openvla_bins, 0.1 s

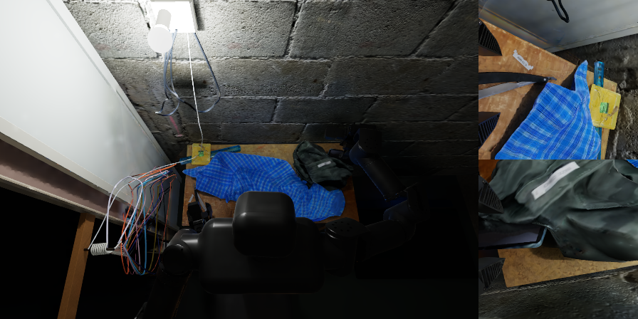R 490 -43 1233, 5 31 95, 20 -94 29, 51. L -191 227 1244, -18 -36 92, 96 -25 9, 63. Camera 1306, -1 -37 -93

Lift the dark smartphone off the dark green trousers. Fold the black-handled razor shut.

129 127 129 125 129 124 135 128 129 128 127 128 127 170
